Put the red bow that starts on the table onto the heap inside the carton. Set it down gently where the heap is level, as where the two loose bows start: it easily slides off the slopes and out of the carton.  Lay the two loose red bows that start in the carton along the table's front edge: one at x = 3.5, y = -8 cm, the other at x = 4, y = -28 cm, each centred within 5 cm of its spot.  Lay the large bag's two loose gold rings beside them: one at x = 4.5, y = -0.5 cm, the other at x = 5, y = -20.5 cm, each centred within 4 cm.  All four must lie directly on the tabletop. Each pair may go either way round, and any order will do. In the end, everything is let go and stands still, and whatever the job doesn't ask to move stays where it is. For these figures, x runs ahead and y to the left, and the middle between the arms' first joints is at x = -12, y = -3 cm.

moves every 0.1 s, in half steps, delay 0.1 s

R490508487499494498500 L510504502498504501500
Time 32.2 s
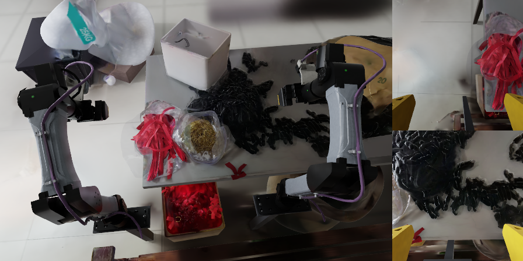C559 R587657376495589545599500510093 L409655356492588547599503512093

R479516472498488496500 L519510502498506501500
R462526451497480495500 L527514505496510502500
R452522438500472491500 L534518506496512502500
R451516437504472489500 L532514507496510502500
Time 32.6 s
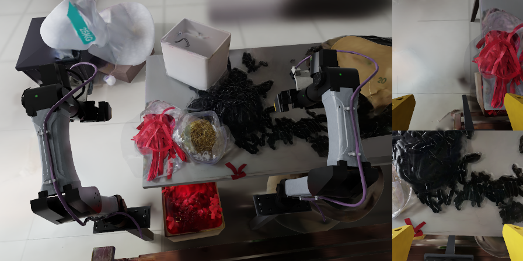C559 R583662371493592540599501516093 L412656357495589546600502507093

R454518438504470489500 L536516507497510503493
R456524439501470488500 L541518508497512503493
R456530437501470488500 L545522508497512503500
R469520452502478490500 L532514507499508503500
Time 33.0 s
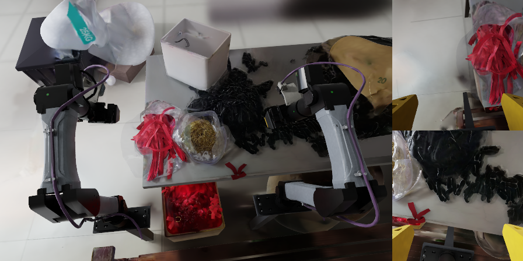C559 R574667360490592537595497532093 L419660358498590543600504498087

R469520452502480490494 L532514507499508503500
R469522451502482490494 L535516510499508503500
R458532438498478490500 L546522510497512503500
R474522453500486491500 L535518508496508502500
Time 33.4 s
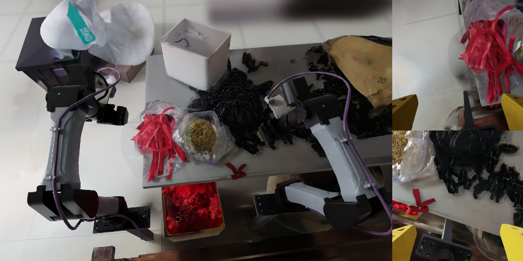C559 R565672351488593534587493549088 L427663359500591541599505488087

R476522452500488491500 L534518511496508502493
R475528445498488490500 L534522513496508502493
R465534434498482490500 L546530514495512503500
R481526449498490492500 L535526510495508503500
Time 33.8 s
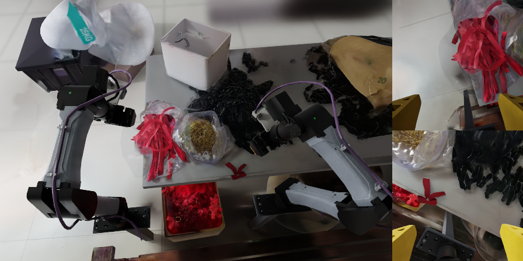C559 R559676344487594532580491560088 L432665360502592540598505482081

R484526450498492492500 L536524512495508503495
R480528447498490490500 L539524513495510503495
R470534435497484488500 L548528513495512503500
R483526453498492490500 L535526510495508503500
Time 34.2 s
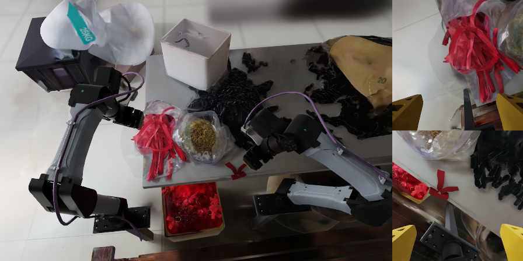C559 R552680335486595529571490570088 L439668361505593537596506474076

R484530457499494487495 L535526510495508503500
R481534454499490487495 L538526511495510504500
R471540441498482486500 L547530511493514503500
R478532462499490489500 L535526510495510503500
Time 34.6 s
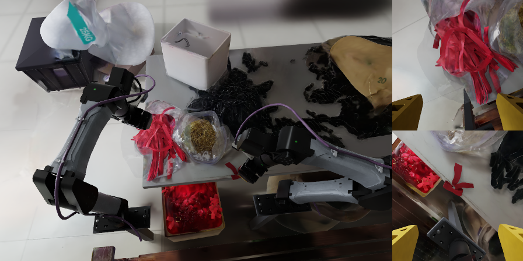C559 R546686324486596524559488580083 L447672362507594533593506464076

R474534468500490491500 L535526510493510503492
R466540465501486493500 L542526509495512503492
R459546453501476493500 L553530511493516503500
R457554454498474492500 L557530513493516503500
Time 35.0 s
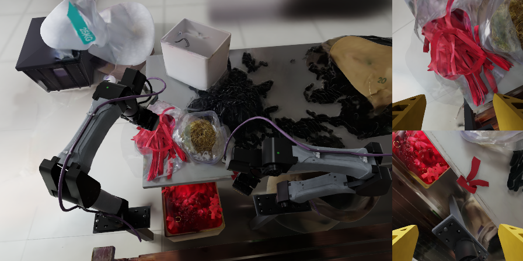C559 R542691318491597521551487585083 L452676363508595530591506458069

R457560458497474495500 L557528513494516505500
R457562460497474495500 L556524516495518504500
R457568460495472494500 L557516518499518503493
R457572460493468494500 L553512520500518500493
